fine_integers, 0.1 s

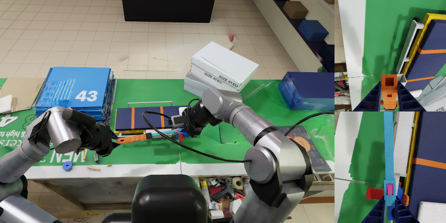R 434 -108 183, 12 42 -90, 95 21 22, 15. L 365 160 208, 30 -31 -90, 94 23 24, 23. Camera -5 -1 922, 59 -6 -81, -4 -100 4
43372,-10818,18303,-17640,-23110,-6224,1488,36515,15950,20837,17193,20780,-666,2293

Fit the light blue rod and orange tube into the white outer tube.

42764,-8390,18506,-17517,-23131,-6273,0,36513,15964,20813,17200,20770,-676,0
